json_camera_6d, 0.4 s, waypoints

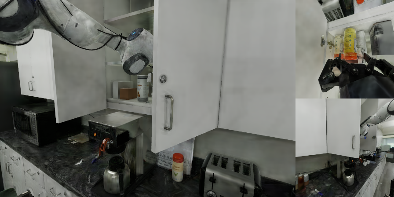R 182 -94 748, 67 42 61, -62 -11 77, 89. Camera 688, 1 -99 -14
{"arm": {"position": [0.182, -0.094, 0.748], "rotation": [-0.397, 0.898, -0.188, -0.625, -0.115, 0.772], "gripper": 0.089}}

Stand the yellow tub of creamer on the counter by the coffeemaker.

{"arm": {"position": [0.237, -0.054, 0.800], "rotation": [-0.401, 0.896, -0.192, -0.630, -0.118, 0.767], "gripper": 0.078}}
